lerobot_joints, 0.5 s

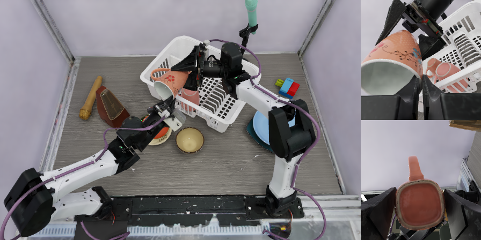R joints 23 109 82 23 -60 90, 379 32 291, 12 99 -3, -7 -3 -100, 67. L joints -48 65 34 37 -8 40, 295 44 274, 76 -64 10, -45 -63 -63, 5. Camera -166 8 944, 50 2 -87, -1 -100 -2
{"right_j1.pos": 22.6, "right_j2.pos": 109.4, "right_j3.pos": 81.9, "right_j4.pos": 23.2, "right_j5.pos": -60.4, "right_j6.pos": 90.0, "right_grip.pos": 75, "left_j1.pos": -47.9, "left_j2.pos": 65.3, "left_j3.pos": 34.2, "left_j4.pos": 37.1, "left_j5.pos": -8.3, "left_j6.pos": 40.4, "left_grip.pos": 6}

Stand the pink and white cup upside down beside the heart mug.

{"right_j1.pos": 22.3, "right_j2.pos": 107.8, "right_j3.pos": 82.1, "right_j4.pos": 22.7, "right_j5.pos": -60.6, "right_j6.pos": 90.0, "right_grip.pos": 29, "left_j1.pos": -47.7, "left_j2.pos": 65.1, "left_j3.pos": 34.1, "left_j4.pos": 38.3, "left_j5.pos": -7.9, "left_j6.pos": 40.4, "left_grip.pos": 0}
